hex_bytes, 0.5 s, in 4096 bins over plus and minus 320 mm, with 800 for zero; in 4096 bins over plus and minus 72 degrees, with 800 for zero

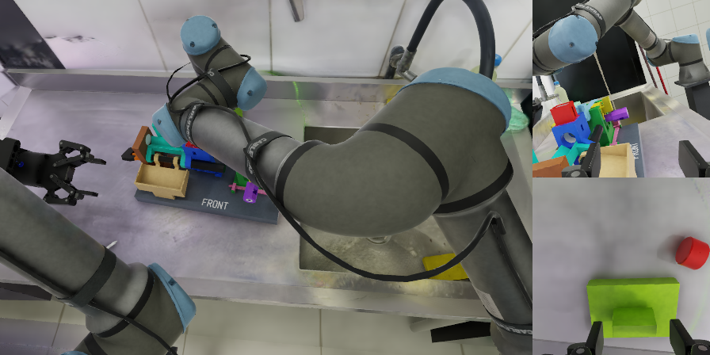R -146 720 628, -2 97 25, -100 1 -8, 60. L -387 617 345, 99 2 -16, -16 27 -95, 67. Camera 1020, -4 88 48, 100 4 0

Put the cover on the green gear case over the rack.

8057FF86480080080050C8008008008008008003DB
